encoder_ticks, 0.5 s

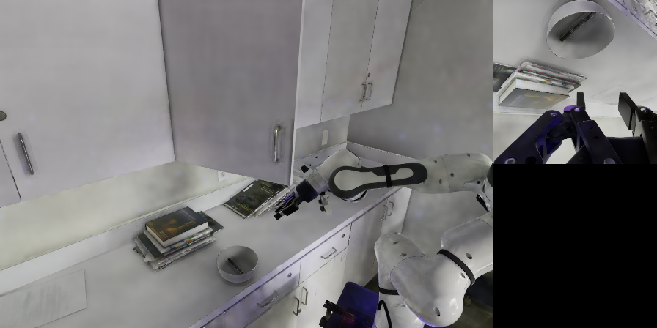R joints 35 -58 -70 -156 -24 151 -36, 444 -132 284, 59 39 -70, -41 90 16, 40. Camera 46 676 859, 52 -77 -38, -83 -56 0
2441,1383,1255,270,1774,3762,1644,40

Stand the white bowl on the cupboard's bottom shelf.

2865,1363,844,441,1763,4008,1492,40
